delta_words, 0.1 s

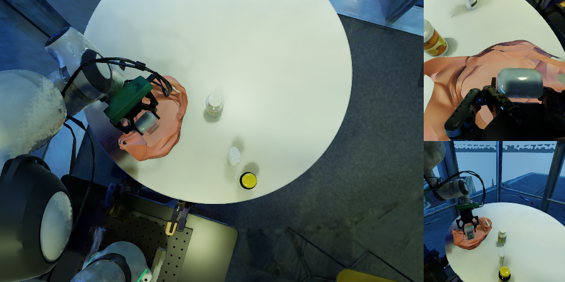R -192 867 176, 41 82 -40, -69 -1 -72, 65. Camera 921, 0 99 14, 100 0 0

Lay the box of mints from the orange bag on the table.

R left 1 up 4 near 2 tipaway 0 close 23
